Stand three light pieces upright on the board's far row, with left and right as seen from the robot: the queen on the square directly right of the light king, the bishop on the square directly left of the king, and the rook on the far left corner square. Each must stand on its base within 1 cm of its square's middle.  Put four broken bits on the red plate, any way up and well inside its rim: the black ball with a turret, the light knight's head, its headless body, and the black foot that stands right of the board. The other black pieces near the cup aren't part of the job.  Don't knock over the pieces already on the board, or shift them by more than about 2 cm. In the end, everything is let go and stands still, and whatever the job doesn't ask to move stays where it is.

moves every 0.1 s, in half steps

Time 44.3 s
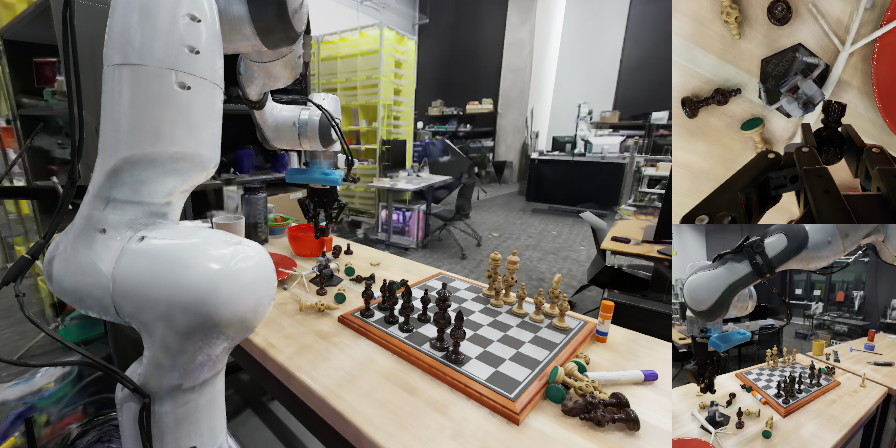C515 R488570481498600501405498530026e464465370

R418496486498476494490
R418494488498476494490
R420500490500476494490
R422504490500476494490
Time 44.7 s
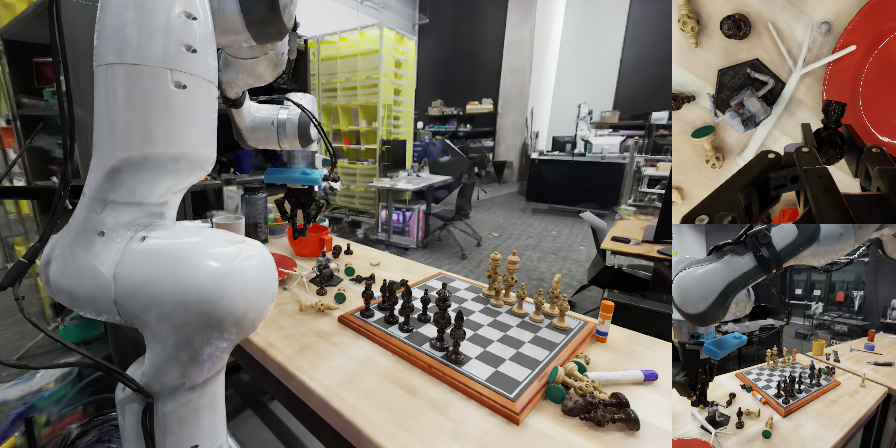C515 R474571479497600500402497519026e460464368

R426516492500474492490
R430524492500474492490
R432536494500476494490
R432542496502476494490
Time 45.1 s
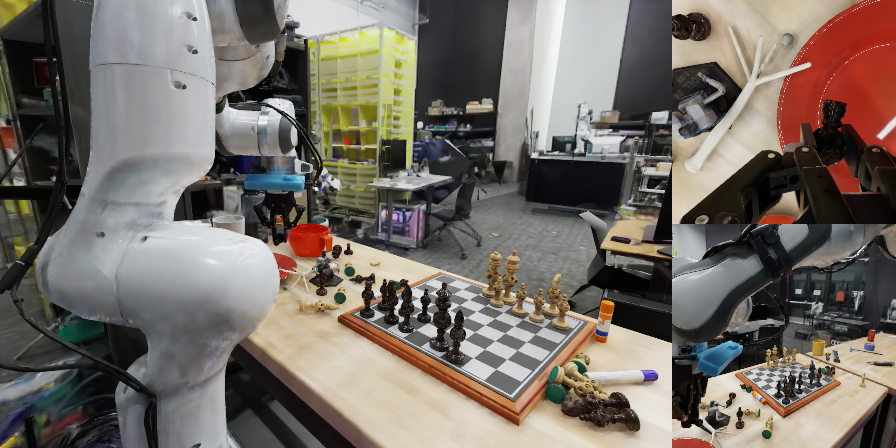C515 R462574478498600500400498508026e458464367

R434548498502476494490
R434550500500476494490
R432554502500474494490
R432556506500474496490
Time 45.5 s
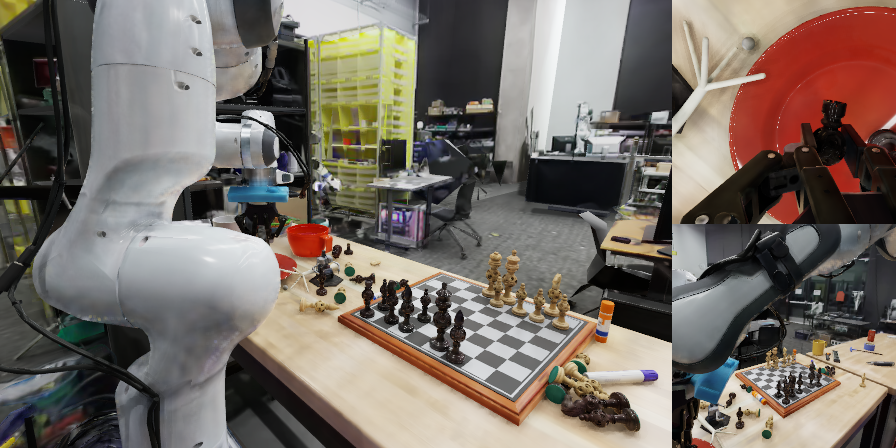C515 R449581476499600500400499495026e456464369

R436558508500476496490
R446556510500480496490
R464544512500486496490
R478542512502490496490
